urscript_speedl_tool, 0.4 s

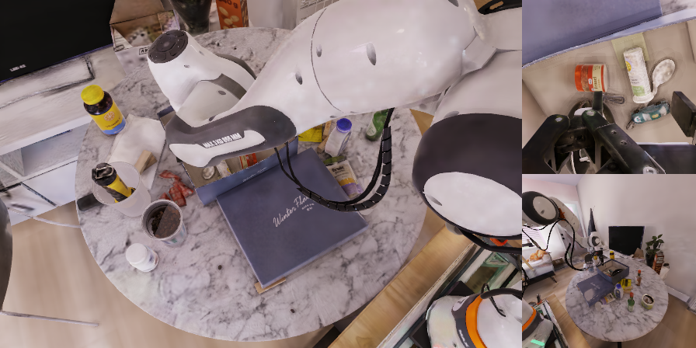R -106 707 425, 12 99 7, -98 13 -15, 63. Camera 884, -1 89 45, 100 1 0

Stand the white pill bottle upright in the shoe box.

speedl(in_tool([0.075, 0.090, -0.009, -0.03, -0.03, 0.09]), a=5)
rq_move(57)
